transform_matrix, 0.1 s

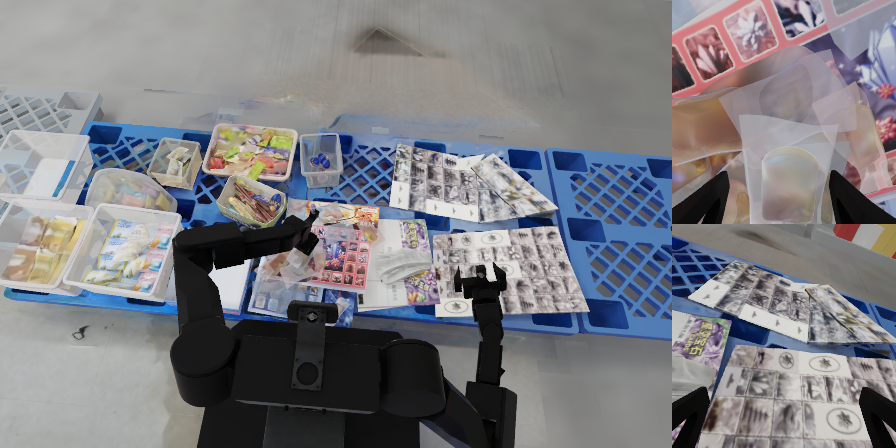R 378 -469 220, 94 -2 -33, 8 -95 30, 99. L 458 86 116, 11 -4 -99, -46 -89 -1, 64. Camera -95 -41 1348, 46 1 -89, 7 -100 2
right matrix: 0.326 0.081 0.942 0.378 0.306 -0.952 -0.024 -0.469 0.895 0.296 -0.335 0.220; gripper: 0.099
left matrix: 0.880 -0.462 0.106 0.458 -0.461 -0.887 -0.039 0.086 0.112 -0.015 -0.994 0.116; gripper: 0.064

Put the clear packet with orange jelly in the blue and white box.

right matrix: 0.325 0.081 0.942 0.378 0.306 -0.952 -0.023 -0.468 0.895 0.296 -0.334 0.221
left matrix: 0.880 -0.464 0.102 0.458 -0.463 -0.886 -0.040 0.083 0.109 -0.012 -0.994 0.104
